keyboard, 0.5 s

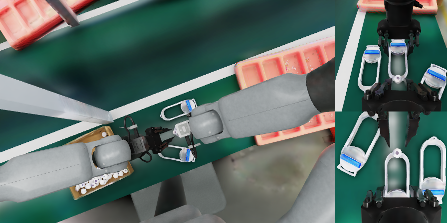R 84 853 30, -2 100 0, -35 -1 94, 55. L -4 815 -2, 57 79 21, 35 0 -94, 29. Camera 871, -2 99 10, 100 2 0

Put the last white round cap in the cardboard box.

R> x41 L> d8 f12
